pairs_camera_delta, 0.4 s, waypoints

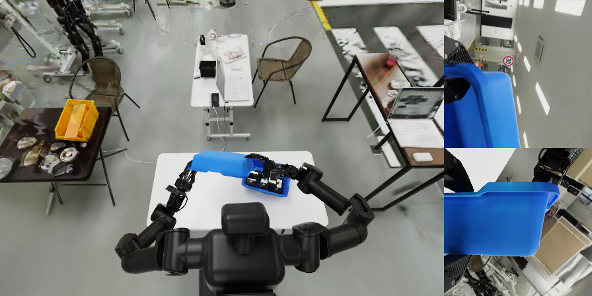R 115 88 1215, -92 -12 37, 6 -98 -17, 80. L -150 81 1266, 42 -88 23, 89 34 -31, 17. Camera 1540, -2 -54 -84

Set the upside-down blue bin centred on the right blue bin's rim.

R: position x=-4 y=-4 z=-38 rotation rx=+16.7 ry=+0.5 rz=-1.6 grip=-41 | L: position x=-3 y=-13 z=-30 rotation rx=+9.3 ry=-2.2 rz=+0.5 grip=-14
